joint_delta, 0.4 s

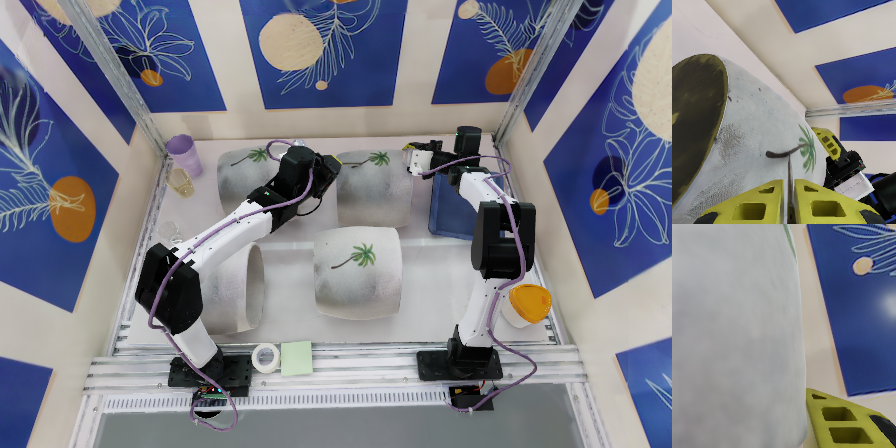R joints -4 115 81 3 -51 -81, 535 -212 189, 60 73 -33, 60 -13 79, 12. L joints -37 99 80 -5 -2 -72, 432 -16 271, 75 -52 -41, 14 -48 87, 4. Camera -153 -22 988, 50 1 -86, -2 -100 -2

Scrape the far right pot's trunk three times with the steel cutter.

R500500500500500500497 L482581576529525493496
